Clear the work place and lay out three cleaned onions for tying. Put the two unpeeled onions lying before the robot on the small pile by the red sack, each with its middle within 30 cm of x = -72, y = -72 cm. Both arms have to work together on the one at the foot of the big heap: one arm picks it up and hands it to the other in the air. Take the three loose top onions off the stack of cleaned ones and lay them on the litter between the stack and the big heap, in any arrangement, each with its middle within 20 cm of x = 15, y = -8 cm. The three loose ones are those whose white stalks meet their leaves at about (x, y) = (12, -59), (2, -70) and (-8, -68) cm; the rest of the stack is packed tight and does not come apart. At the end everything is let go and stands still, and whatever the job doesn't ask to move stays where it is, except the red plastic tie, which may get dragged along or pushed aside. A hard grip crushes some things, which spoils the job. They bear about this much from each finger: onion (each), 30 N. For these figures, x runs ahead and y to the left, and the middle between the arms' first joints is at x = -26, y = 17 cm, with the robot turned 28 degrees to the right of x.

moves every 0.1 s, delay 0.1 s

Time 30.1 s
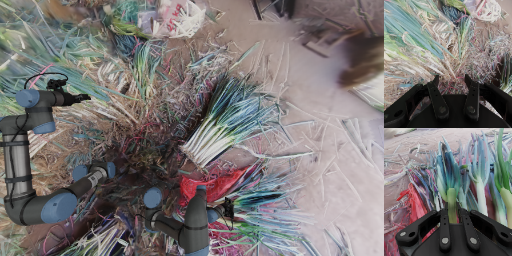C578 R589836164568573507503507400023 L342719344507593537597484521067

R500499500500500500518
R500500500500500500518
hold
hold
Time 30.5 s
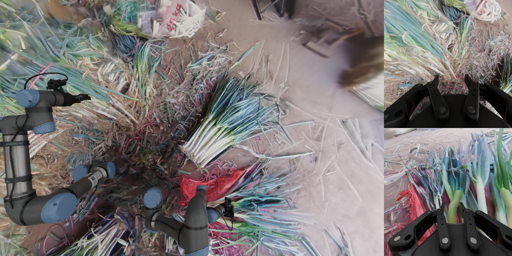C578 R589836164568573507503507400041 L342719344507593537597484521067

hold
hold
R495488500
R491477499
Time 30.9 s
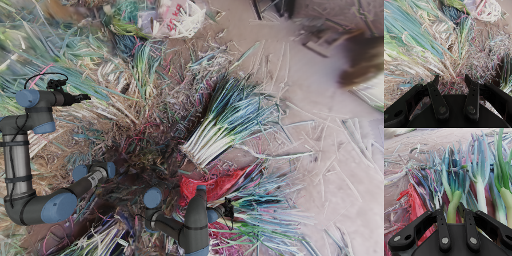C578 R588836164568573507503507400041 L342719344507593537597484521067

R486460502
R486453505
R488440515
R491435523
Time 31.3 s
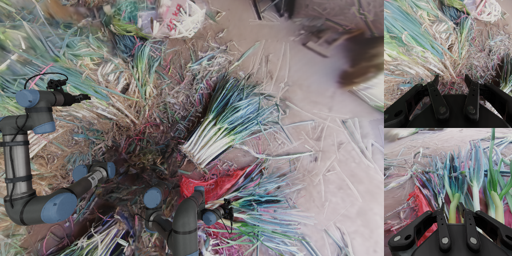C578 R583820166568573507503507400041 L342719344507593537597484521067

R493430531
R493431534
R494437542499498501500
R495443550498496502500
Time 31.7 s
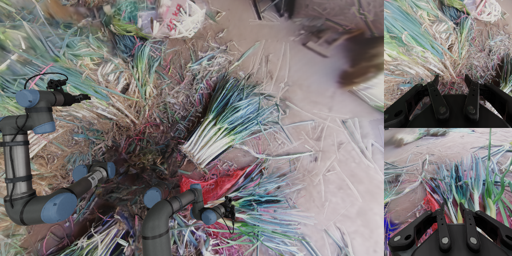C578 R581795178567573507503507400041 L342719344507593537597484521067

R497453562498493503488
R497460569498492503488
R498472577497490504488
R498478579496489505500
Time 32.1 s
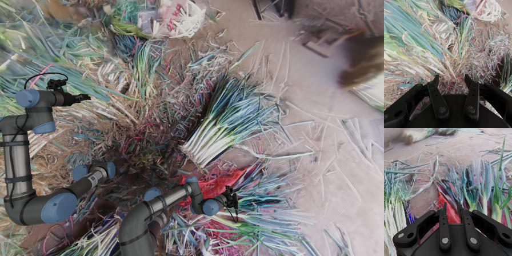C578 R580780202563576512513504401029 L342719344507593537597484521067

R499485582496488505500
R499486582496488505500
R498491583496488505500
R496494582496488506500
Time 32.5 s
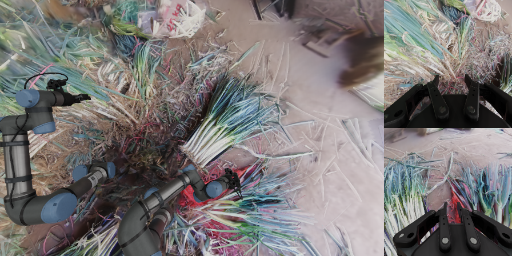C578 R580774232556581517528501404029 L342719344507593537597484521067

R492500582496487506500
R489504582496487506500
R484511581495486506500
R481515580495487506500
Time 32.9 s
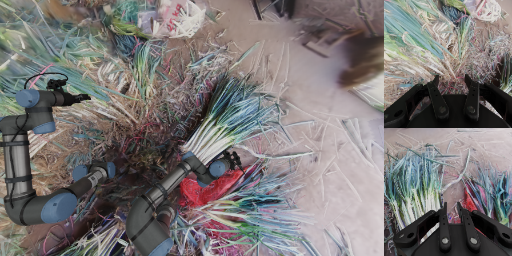C578 R576775262547586521543499410029 L342719344507593537597484521067

R477521577495486506500
R475525576496487506500
R472530573496486506500
R470532572496487506500
